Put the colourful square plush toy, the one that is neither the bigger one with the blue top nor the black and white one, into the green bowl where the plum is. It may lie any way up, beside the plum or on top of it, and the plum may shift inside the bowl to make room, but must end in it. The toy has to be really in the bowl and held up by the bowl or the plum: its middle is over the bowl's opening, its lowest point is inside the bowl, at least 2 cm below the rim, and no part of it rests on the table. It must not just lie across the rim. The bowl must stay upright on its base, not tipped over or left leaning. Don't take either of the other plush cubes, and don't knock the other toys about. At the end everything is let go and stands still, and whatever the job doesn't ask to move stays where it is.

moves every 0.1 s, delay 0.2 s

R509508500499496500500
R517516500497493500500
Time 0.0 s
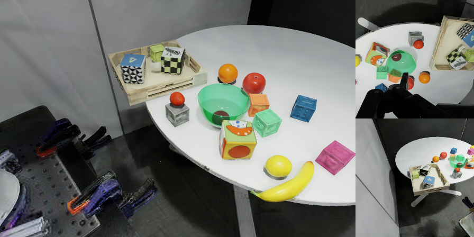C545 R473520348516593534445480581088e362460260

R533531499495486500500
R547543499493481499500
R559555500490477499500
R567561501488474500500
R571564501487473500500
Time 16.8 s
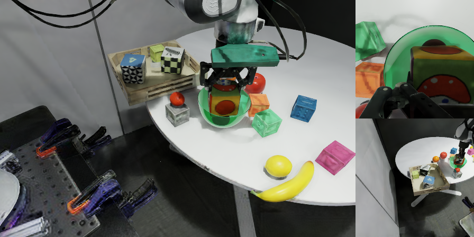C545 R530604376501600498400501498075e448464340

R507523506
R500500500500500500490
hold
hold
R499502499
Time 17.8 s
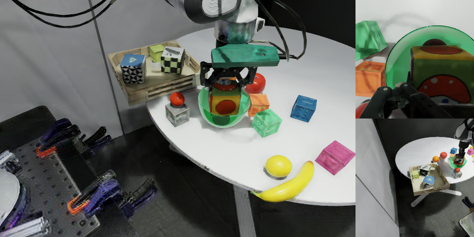C545 R530604377501600499400501498078e448463340

R501485501
R501473501
R500455501
R497440500
R495432499
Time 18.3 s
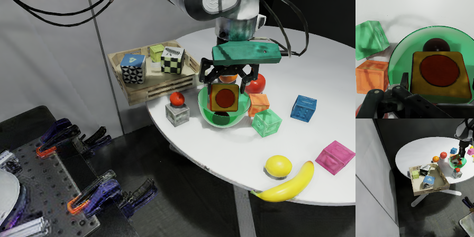C545 R531601377503600499400503498088e446462339

R493430498
R492450497
R492472497
R493490496
R495500496498501502500
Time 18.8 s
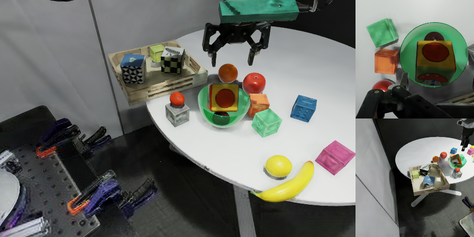C545 R532581378503600500400503497088e440453332

R497502497498501502500
R498500498
hold
hold
R502498501
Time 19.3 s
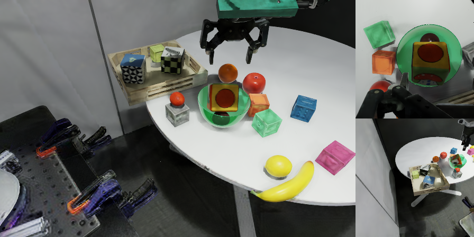C545 R530579376502600499400502498088e439452330

R503498502
R503498502
R503499502
R502500501
hold
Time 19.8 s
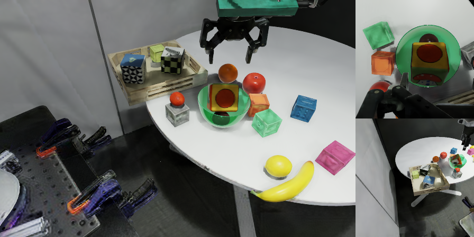C545 R530578377501600499400501498088e439452330

hold
hold
hold
hold
hold
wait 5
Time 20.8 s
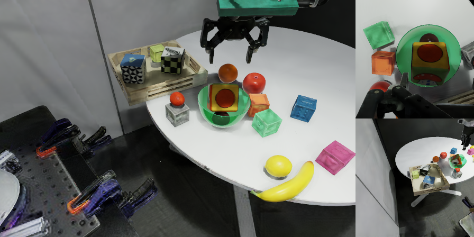C545 R530579377501600499400501498088e439452330

hold
hold
hold
hold
hold
